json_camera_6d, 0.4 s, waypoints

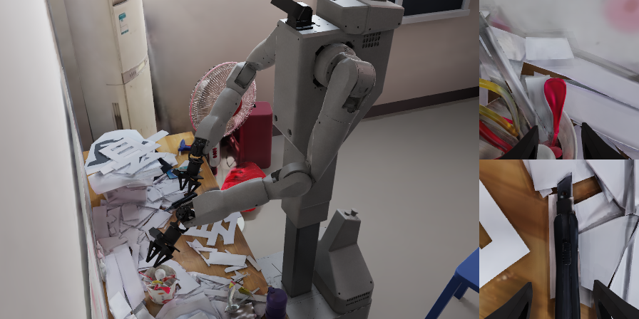R -249 145 2168, -33 92 23, -69 -40 60, 51. L -320 376 1712, -57 78 -26, -76 -37 54, 36. Base. Head 0 60. Camera 1411, 0 -83 -56
{"right": {"position": [-0.249, 0.145, 2.168], "rotation": [-0.641, -0.042, -0.767, -0.693, -0.399, 0.601], "gripper": 0.051}, "left": {"position": [-0.320, 0.376, 1.712], "rotation": [-0.324, -0.502, -0.802, -0.758, -0.369, 0.538], "gripper": 0.036}, "base": [0.000, 0.000, 0.000], "head": [0.000, 1.050]}

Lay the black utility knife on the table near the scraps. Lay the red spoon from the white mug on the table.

{"right": {"position": [-0.249, 0.147, 2.168], "rotation": [-0.641, -0.042, -0.767, -0.693, -0.399, 0.601], "gripper": 0.053}, "left": {"position": [-0.322, 0.376, 1.710], "rotation": [-0.324, -0.501, -0.803, -0.759, -0.370, 0.537], "gripper": 0.035}, "base": [0.000, 0.000, 0.000], "head": [0.000, 1.050]}
